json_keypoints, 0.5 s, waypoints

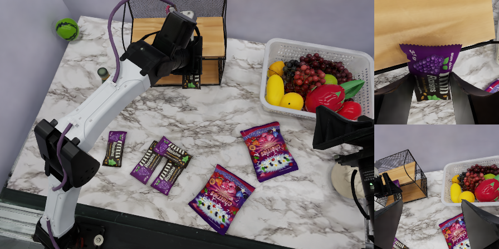R 331 -267 394, 99 12 -8, 9 -95 -30, 86. L 531 37 164, 66 -22 -72, -4 -96 26, 50. Camera 134 -29 779, 32 7 -94, 18 -98 -1
{"right": {"points": [212.1, -280.7, 403.6, 326.3, -216.6, 410.1, 335.6, -317.2, 378.8]}, "left": {"points": [452.1, 64.0, 250.0, 529.7, 3.5, 172.9, 532.2, 71.4, 154.3]}}

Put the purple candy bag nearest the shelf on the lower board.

{"right": {"points": [212.1, -280.7, 403.7, 326.3, -216.6, 410.2, 335.6, -317.2, 378.9]}, "left": {"points": [454.7, 57.4, 260.0, 534.0, -16.2, 192.7, 540.8, 64.9, 166.4]}}
